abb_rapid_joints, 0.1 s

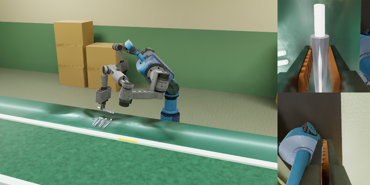R joints -116 -1 113 -78 115 60, 361 -476 80, -17 0 -99, -55 -83 9, 0. L joints -58 63 -95 -97 89 -37, 543 211 57, 10 -6 -99, -52 -85 0, 14. Base. Camera 419 1984 818, -7 -94 -34, -100 8 0
T_ROB_R: MoveAbsJ [-116.0,-1.0,112.6,-78.0,115.4,60.2], vmax, fine, tool0;
T_ROB_R: g_MoveTo 0.0;
T_ROB_L: MoveAbsJ [-57.6,63.1,-94.8,-97.0,89.0,-36.7], vmax, fine, tool0;
T_ROB_L: g_MoveTo 14.4;
Set_base [0.0,0.0,0.0];

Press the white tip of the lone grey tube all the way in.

T_ROB_R: MoveAbsJ [-115.0,-2.4,111.7,-77.2,115.7,59.6], vmax, fine, tool0;
T_ROB_L: MoveAbsJ [-58.6,60.0,-98.4,-97.0,86.5,-29.8], vmax, fine, tool0;
T_ROB_L: g_MoveTo 0.0;
